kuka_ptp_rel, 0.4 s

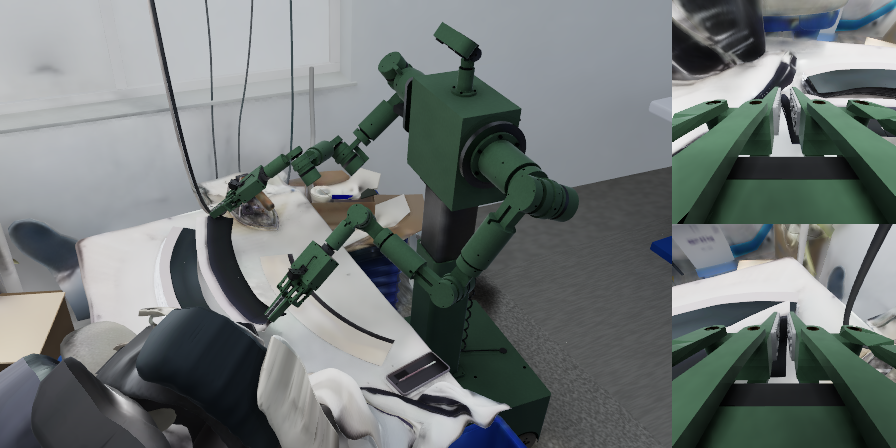R joints 141 -93 38 69 -10 -86 -112, 675 -319 154, 71 -29 -64, -38 -93 0, 9. L joints -115 -99 147 -91 30 92 -64, 630 217 156, 75 16 -64, 21 -98 0, 11. Camera 906 1477 1316, -28 -78 -56, -94 34 0

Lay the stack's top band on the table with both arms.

R: PTP_REL {A1 -7.89, A2 -0.07, A3 -1.27, A4 6.08, A5 -5.11, A6 0.00, A7 0.51}
R: GRIP(0.0)
L: PTP_REL {A1 11.71, A2 2.68, A3 3.81, A4 -9.95, A5 10.27, A6 3.98, A7 -1.73}
L: GRIP(0.0)
